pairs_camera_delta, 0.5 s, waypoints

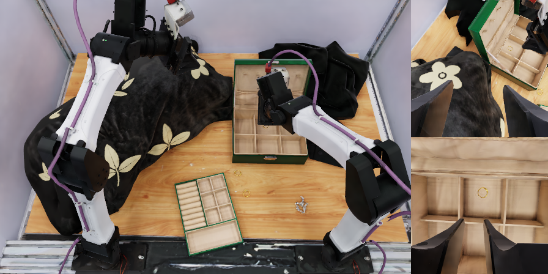R 190 -63 989, 1 -20 98, 100 -1 -2, 26. L -36 -211 834, 83 -15 53, 44 77 -46, 61. Camera 952, -3 -49 -87

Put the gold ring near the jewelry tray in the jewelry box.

R: position x=-73 y=+100 z=-58 rotation rx=-12.0 ry=+1.3 rz=-0.3 grip=-1 | L: position x=+0 y=+0 z=+0 rotation rx=-0.1 ry=+0.0 rz=+0.0 grip=-1
